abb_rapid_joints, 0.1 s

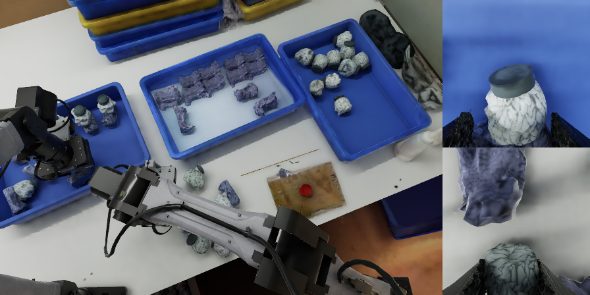R joints 67 141 125 -73 0 65, 188 129 26, -1 0 -100, 2 -100 0, 37. L joints 7 102 64 -52 0 -13, 305 345 36, 2 0 -100, 33 -94 0, 58. Camera 103 2 702, 35 -1 -94, -2 -100 0
T_ROB_R: MoveAbsJ [66.7,141.5,124.8,-73.1,-0.1,65.2], vmax, fine, tool0;
T_ROB_R: g_MoveTo 36.6;
T_ROB_L: MoveAbsJ [6.5,101.6,64.3,-51.7,-0.1,-13.3], vmax, fine, tool0;
T_ROB_L: g_MoveTo 58.5;

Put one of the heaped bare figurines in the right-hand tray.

T_ROB_R: MoveAbsJ [65.7,139.5,135.5,-85.8,0.1,63.8], vmax, fine, tool0;
T_ROB_R: g_MoveTo 30.0;
T_ROB_L: MoveAbsJ [6.6,98.7,70.2,-61.7,-0.5,-14.1], vmax, fine, tool0;
T_ROB_L: g_MoveTo 59.6;
